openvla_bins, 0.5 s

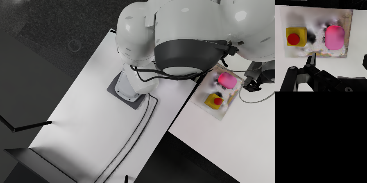R 510 -63 750, -2 5 100, 56 -83 5, 88. Camera 954, 0 -7 -100

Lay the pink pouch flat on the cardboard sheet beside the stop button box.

128 128 129 129 128 129 255
